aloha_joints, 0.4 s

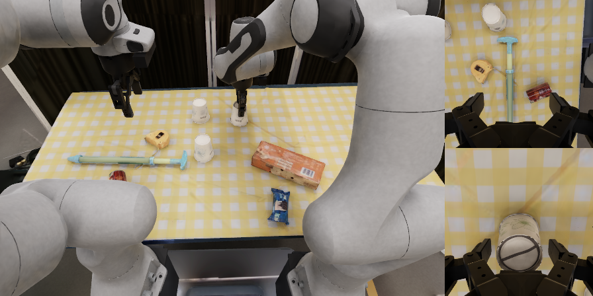R joints 11 30 10 -111 -8 140 67, 583 -35 70, 0 0 -100, -100 -6 0, 74. L joints 1 -41 0 -154 -1 113 46, 327 252 298, -1 -2 -100, -100 -1 1, 85. Camera -196 -2 739, 65 3 -76, 4 -100 -1
[0.019, -0.718, 0.006, -2.688, -0.016, 1.964, 0.802, 1.00, 0.191, 0.519, 0.174, -1.936, -0.140, 2.440, 1.169, 0.87]

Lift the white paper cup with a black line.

[0.019, -0.718, 0.006, -2.688, -0.016, 1.964, 0.802, 1.00, 0.195, 0.529, 0.172, -1.933, -0.143, 2.450, 1.173, 0.87]
